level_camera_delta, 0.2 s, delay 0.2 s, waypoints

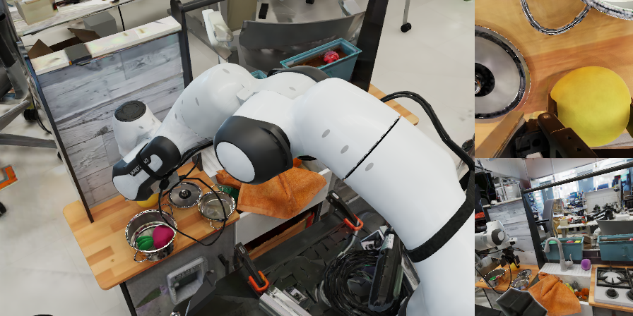R -245 963 774, -5 99 12, -93 0 -36, 57. Camera 992, 0 72 69, 100 0 0

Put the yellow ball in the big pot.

R504439482499500499460
